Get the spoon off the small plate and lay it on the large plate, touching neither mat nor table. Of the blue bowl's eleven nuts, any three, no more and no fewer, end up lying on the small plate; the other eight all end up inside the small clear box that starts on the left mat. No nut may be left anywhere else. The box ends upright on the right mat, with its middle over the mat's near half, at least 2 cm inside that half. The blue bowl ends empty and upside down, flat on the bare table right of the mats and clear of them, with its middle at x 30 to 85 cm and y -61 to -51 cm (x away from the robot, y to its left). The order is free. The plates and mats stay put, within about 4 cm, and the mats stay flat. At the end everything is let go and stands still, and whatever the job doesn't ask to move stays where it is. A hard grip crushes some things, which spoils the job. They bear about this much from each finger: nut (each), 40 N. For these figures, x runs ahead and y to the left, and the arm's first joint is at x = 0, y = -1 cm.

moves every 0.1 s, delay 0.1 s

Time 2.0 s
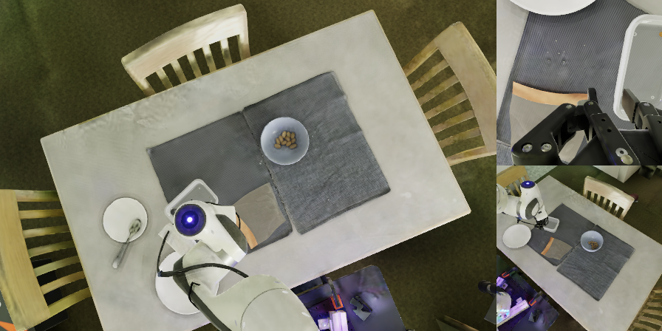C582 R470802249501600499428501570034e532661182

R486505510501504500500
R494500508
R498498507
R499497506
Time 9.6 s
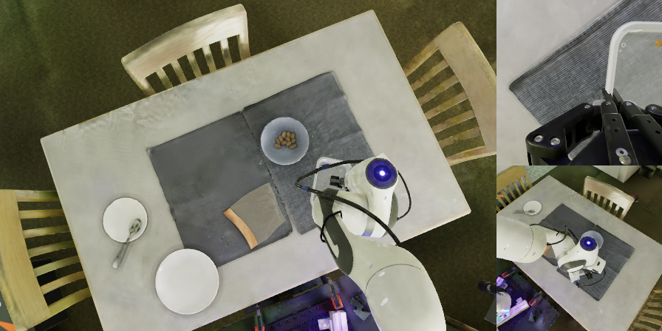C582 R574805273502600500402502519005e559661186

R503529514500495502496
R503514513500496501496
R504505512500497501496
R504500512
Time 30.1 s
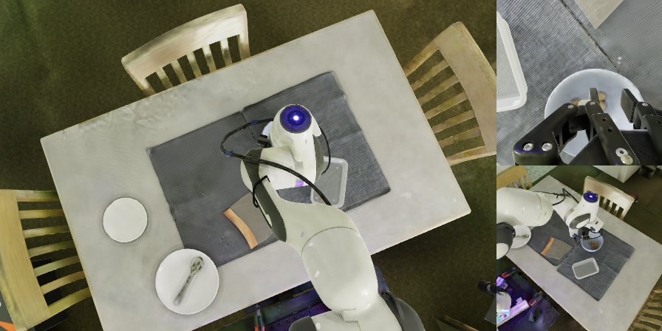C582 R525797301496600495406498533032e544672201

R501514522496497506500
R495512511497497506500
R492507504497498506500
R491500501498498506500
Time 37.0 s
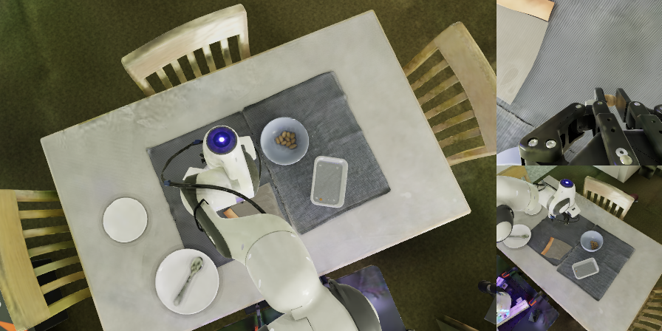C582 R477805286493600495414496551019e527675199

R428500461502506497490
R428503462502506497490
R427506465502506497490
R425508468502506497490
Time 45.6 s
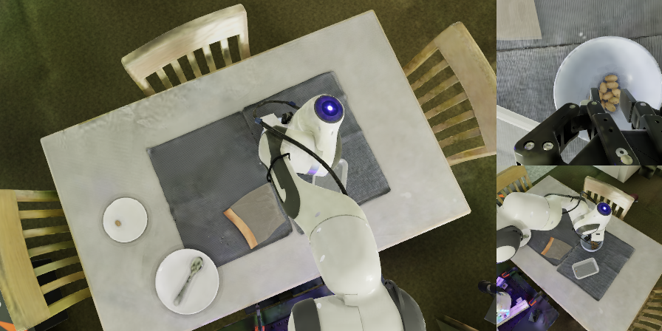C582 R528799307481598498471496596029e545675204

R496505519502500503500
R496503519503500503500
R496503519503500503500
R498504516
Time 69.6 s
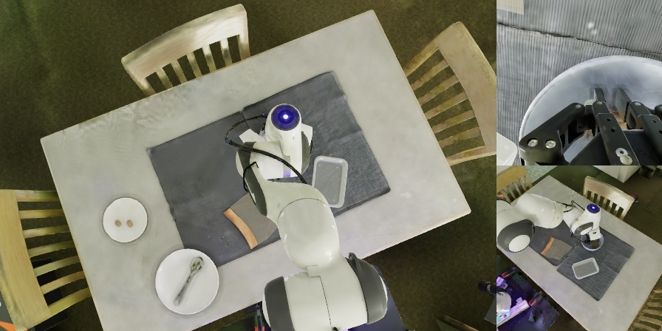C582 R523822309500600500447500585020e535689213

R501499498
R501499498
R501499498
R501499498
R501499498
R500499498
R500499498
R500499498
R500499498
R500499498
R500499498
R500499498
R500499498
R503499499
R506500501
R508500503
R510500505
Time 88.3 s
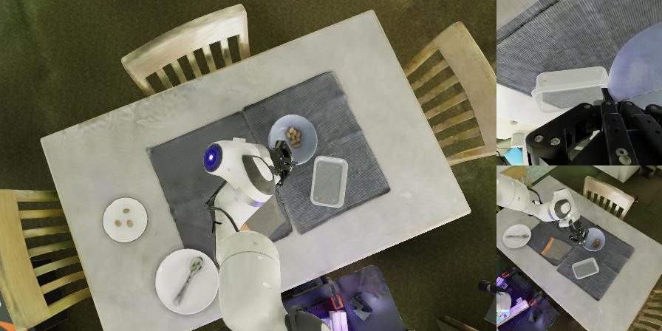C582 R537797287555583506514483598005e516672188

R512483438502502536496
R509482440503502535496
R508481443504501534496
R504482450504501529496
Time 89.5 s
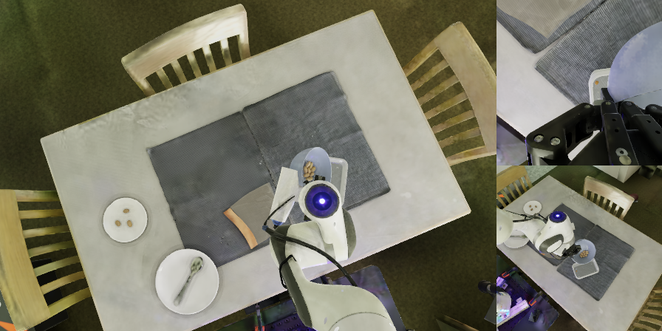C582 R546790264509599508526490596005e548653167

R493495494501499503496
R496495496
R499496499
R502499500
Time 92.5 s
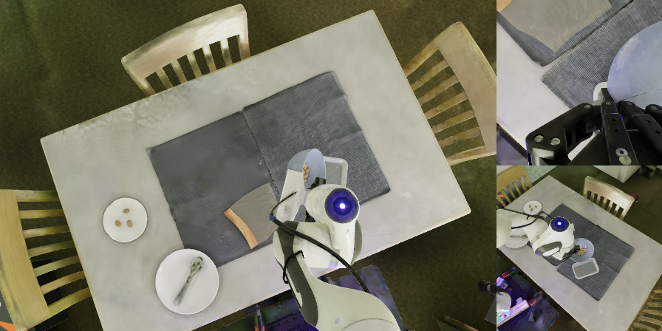C582 R544790263488599509527494596005e550652166

R517509497506501525496
R515508496505501522496
R512506497504501520496
R511503501504501519496
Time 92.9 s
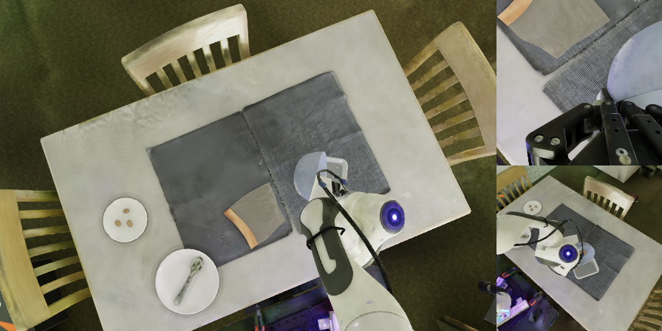C582 R548793261467593514528496596005e550653168

R510502503504501519496
R511502504504501519496
R513503504504501519496
R513504504504501517496
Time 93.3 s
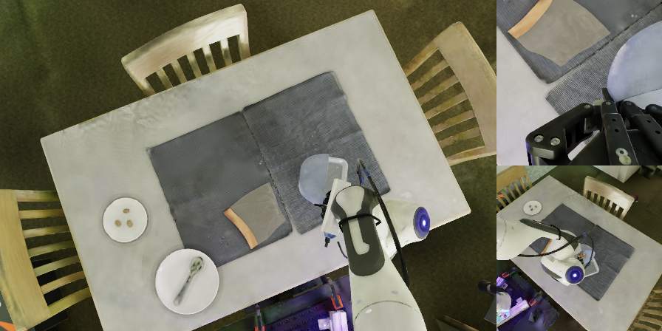C582 R550793260449585515529500596005e550655173

R513505505504502516496
R513505505504502516496
R512504505504502516496
R513505505505502515496
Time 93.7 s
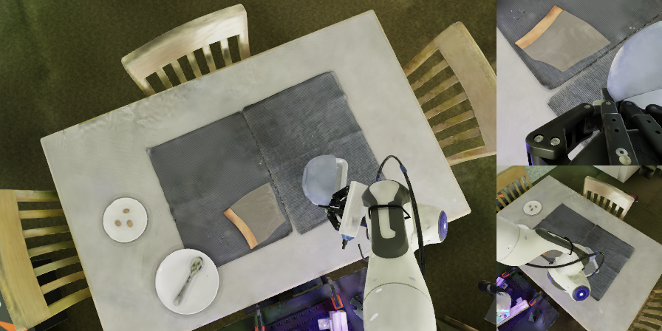C582 R553794260435574516528504596005e550658181

R513505506505502515496
R513506506505502516496
R512506507505502517496
R513508508505502518496
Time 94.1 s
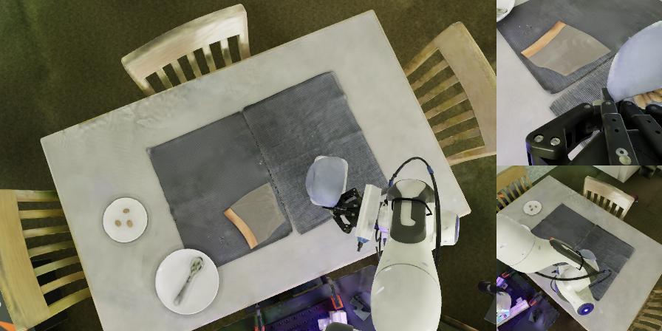C582 R556795259424562518528507596005e552663190

R514509508506503518496
R514510508506503518496
R515510508506503519496
R515510508506503520496
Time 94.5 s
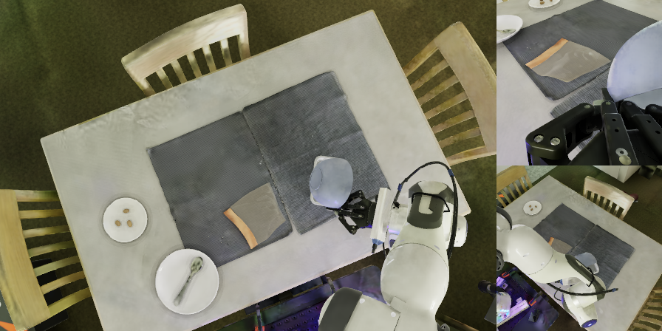C582 R559797258412544519526510596005e558673202

R516509509506503521496
R515508509506503519496
R515508509506503517496
R511505509506503511496
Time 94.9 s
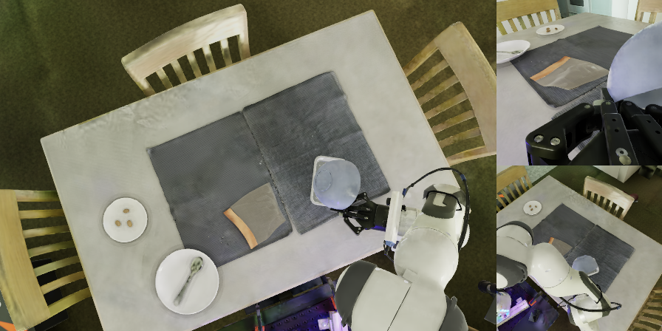C582 R562799258406527520525514596005e566683209

R507502510505503506496
R504498510505503502496
R502494511505503500496
R502493510505503500496
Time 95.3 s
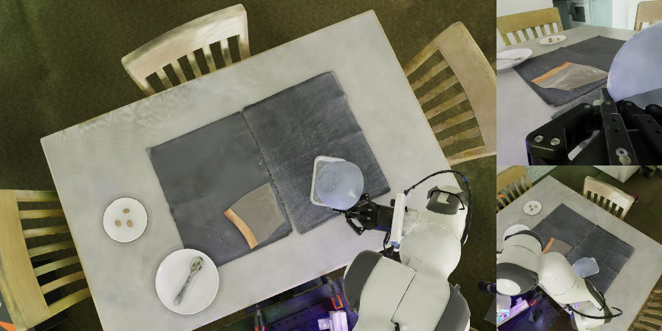C582 R563802258404519520523515596005e571690213

R503493509504503500496
R502495506503503500496
R502496503502502500496
R502497501
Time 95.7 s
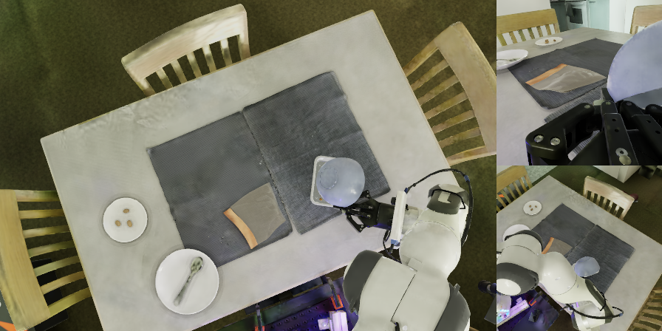C582 R564801260404518523525512596005e571690213

R501497499
R501497499
R501498498
R500498499
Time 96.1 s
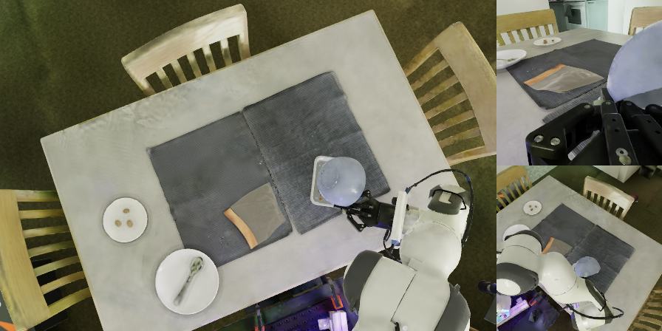C582 R564801260404518523525511596005e571690213

R499498499
R499498499
R498498499
R499499499
R499499499
hold
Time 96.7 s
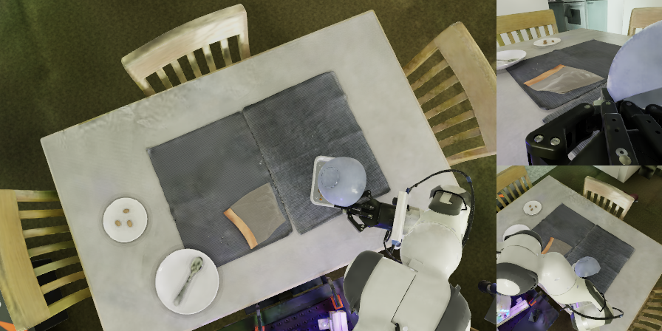C582 R564800260405518524526511596005e571690213

hold
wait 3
R500489500
R500476500
R501467503499503500496
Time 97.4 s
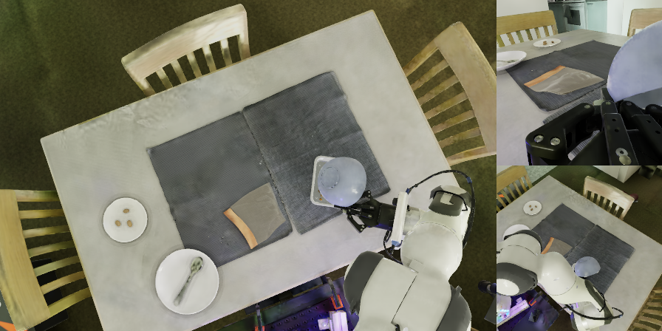C582 R564799260405518524526510596005e571688212

R502461505498505502496
R508470517496508503496
R513483529495511505496
R521498548495514506496
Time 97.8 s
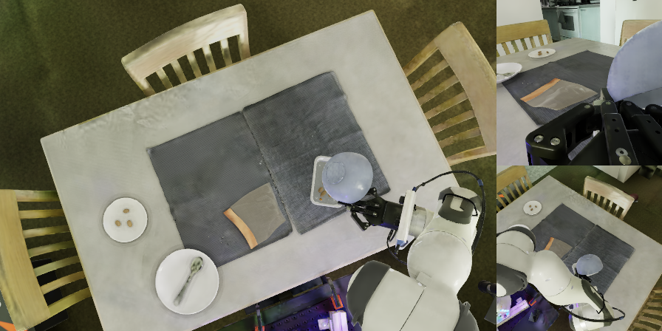C582 R565789264406516529531511594005e571683208

R528510560494516508496
R532517570494516508496
R535522574494515509496
R535526576494514509496
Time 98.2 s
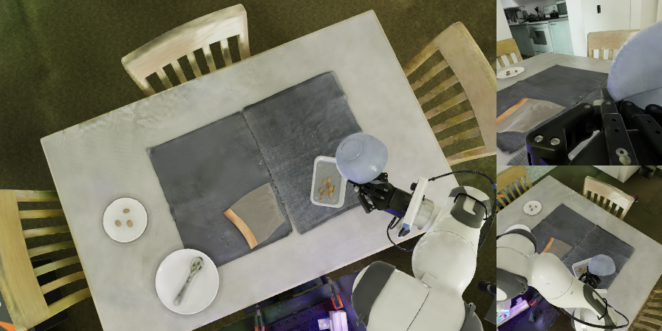C582 R573786280412510547548517586005e573684208

R534528577494514510496
R534528577495514510496
R533527577495514510496
R532526576495514510496
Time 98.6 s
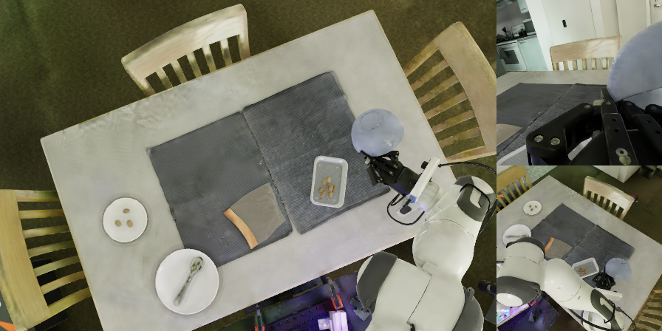C582 R583790301422505562561525575005e578693212

R531524575495514510496
R527525567496512509496
R522526558497511508496
R515532542498509507496
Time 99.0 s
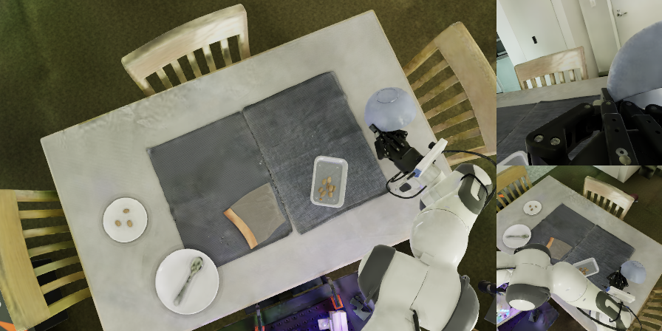C582 R593793321433502574570534562005e581701215

R509538529498507506496
R505538518499504505496
R502535512499502504496
R501527510500500503496
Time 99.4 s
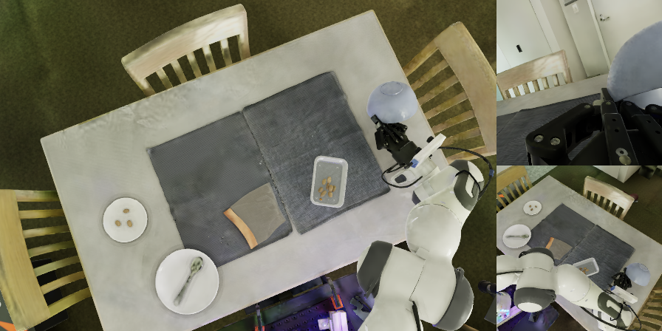C582 R596800328439501579574538556005e582708217

R501521509
R500516509
R499515509
R499514508500499502520
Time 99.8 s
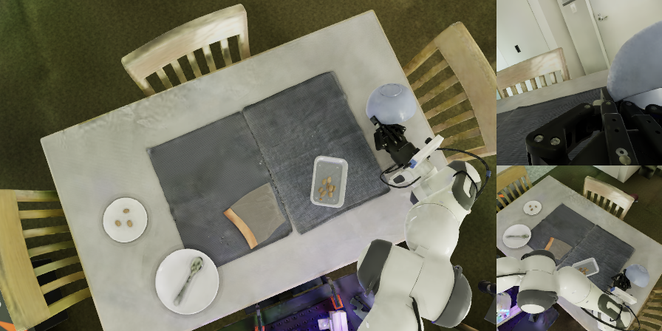C582 R596803328440501580574538555005e583711217

R498514508500499502520
R498513508500499502520
R498514507500499502506
R498514507
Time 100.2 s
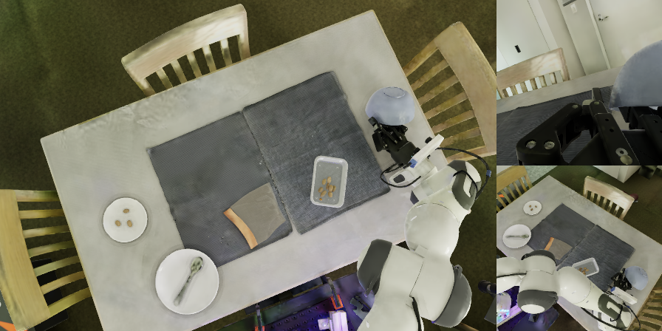C582 R596803328440501580574538556024e583712218

R498514507
R499513506
R500510506
R501504505
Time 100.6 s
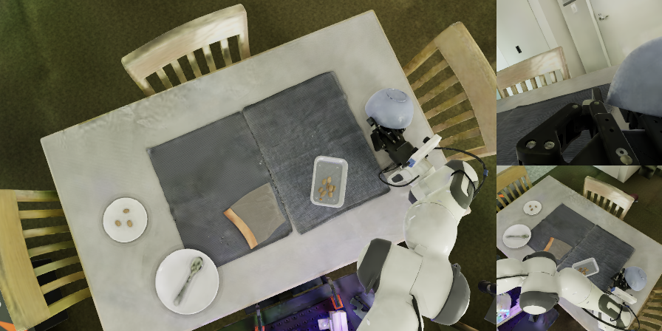C582 R596806329439500579573540556024e584714218

R501499504
R500496502
R501503499497500497500
R502511495494501495500
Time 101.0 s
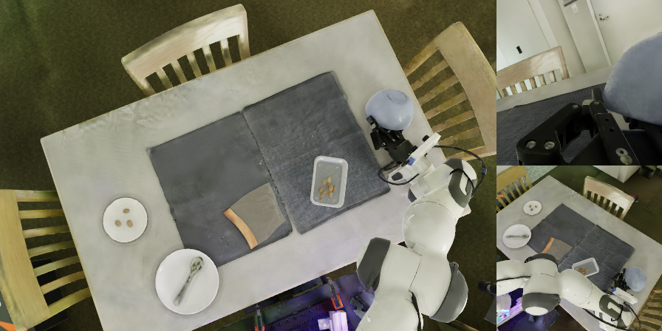C582 R596807330439500579573540556024e584717218

R503519493491500493500
R501522490489499492500
R499524488488498491500
R497525487487497490500
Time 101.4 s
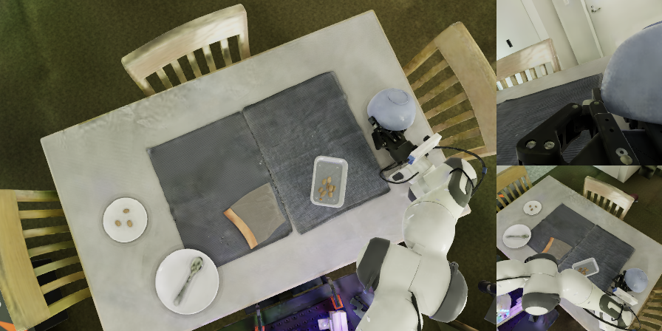C582 R599813330442508581576540551024e584717218

R498521482489497491500
R500517478490497492500
R503510472493497494500
R505506467495497496500
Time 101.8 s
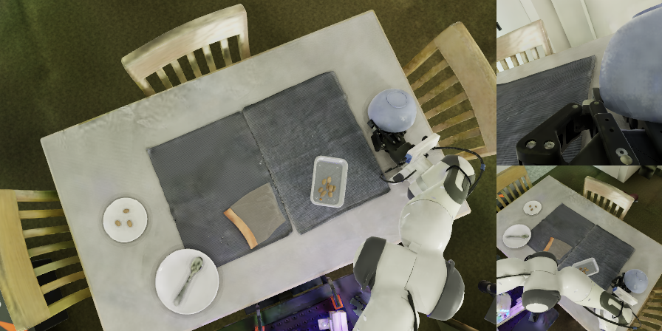C582 R600818329442517580578539548024e583717219

R505502465496497497500
R504497463497497497500
R504496461498497498500
R504496459498497498500
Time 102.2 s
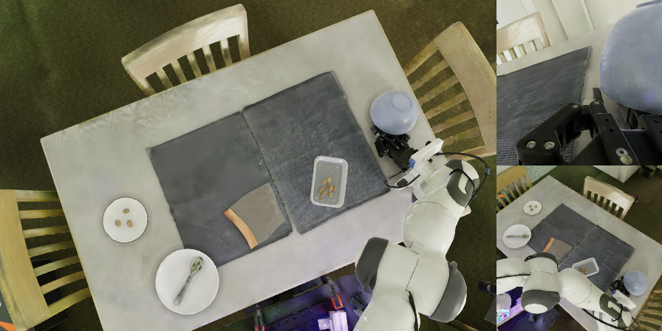C582 R604820324442520579579540547024e584716218

R504492458499497498500
R503489458499497498500
R503473457499497498540
R503457457499497498540
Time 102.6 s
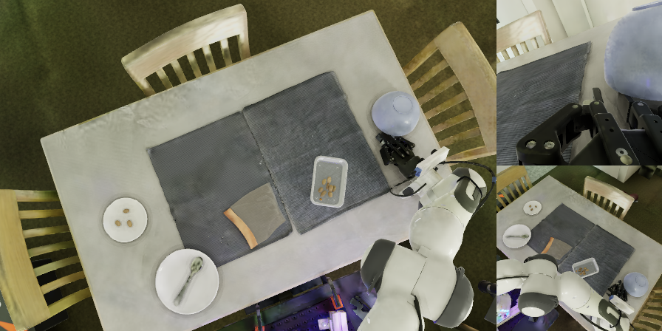C582 R607820317442521579579540547025e586713217

R501441460500497498540
R499431463500498498530
R494437467500498498516
R491446469
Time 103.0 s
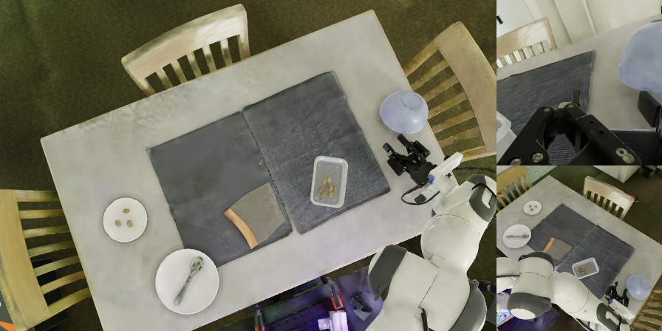C582 R612808312442521579579538548069e586703213

R488466473
R487482476
R488493479497498500500
R488497481497498500500
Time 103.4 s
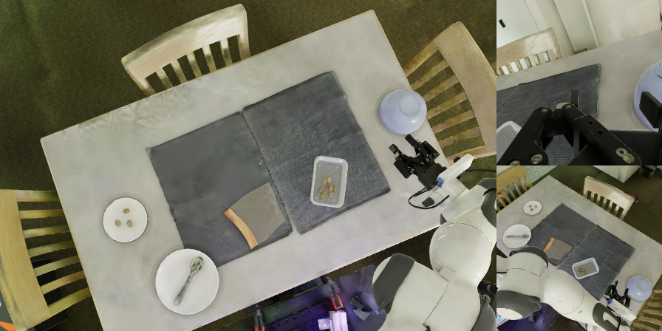C582 R612797309442520579579538548071e585694210

R489497482498497500500
R489496483498497500500
R491494485
R493495488
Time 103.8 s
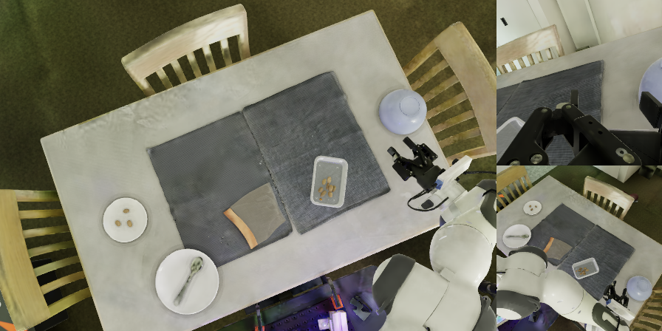C582 R610798307441521578578539549071e585693209

R495496492
R497499496
R498501499
R500503501
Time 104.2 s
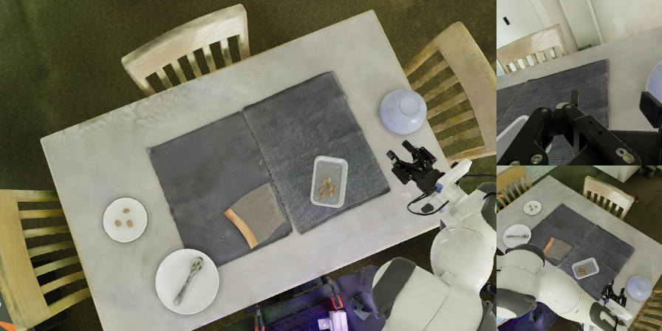C582 R609796304440522577578539549071e583690208

R501503501
R502503501
R502503501
R502503501
R502503502
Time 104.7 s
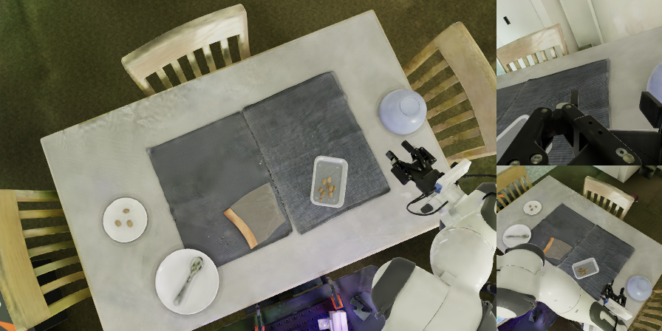C582 R608796304440522577578539549071e583690208

R502503502
R502503502
R502503502
R502502502
R502502502
R502501502
R502500502
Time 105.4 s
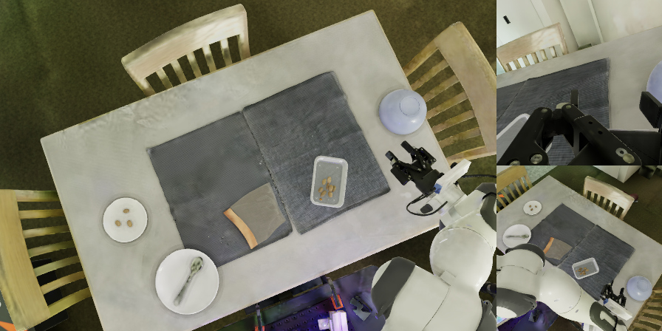C582 R608796304440522577578539549071e583691208

R502500502
hold
hold
hold
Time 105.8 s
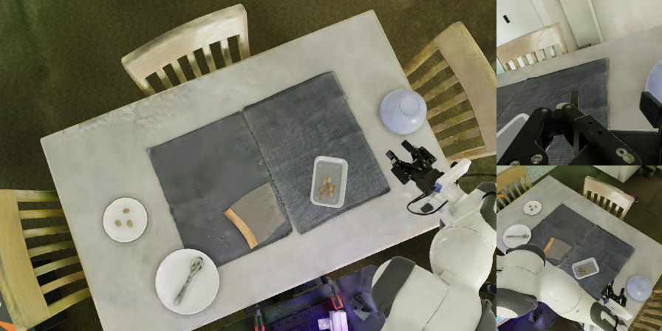C582 R609797304440522577578539549071e584691208

hold
hold
hold
hold
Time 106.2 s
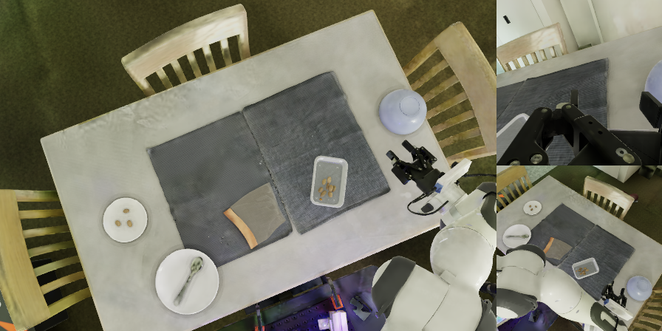C582 R609797304440522577578539549071e584691208

hold
hold
hold
hold
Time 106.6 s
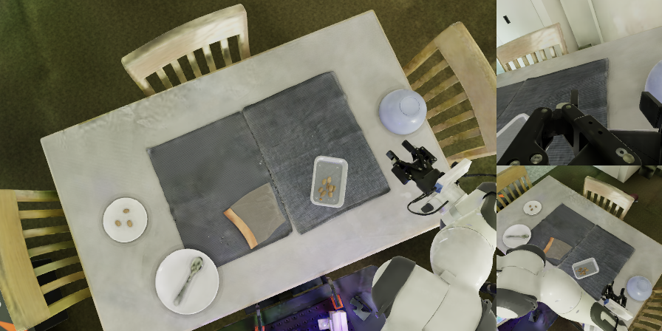C582 R609797304440522577578539549071e584691208

hold
hold
hold
hold
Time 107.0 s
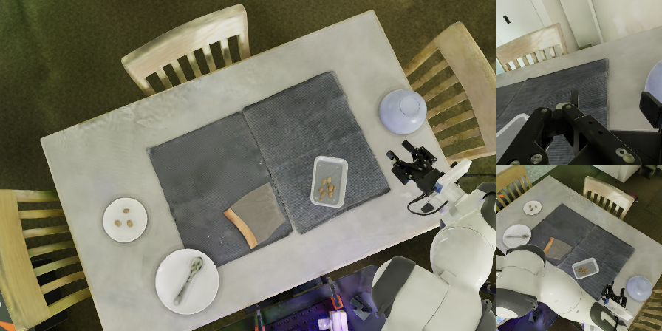C582 R609797304440522577578539549071e584691208

done
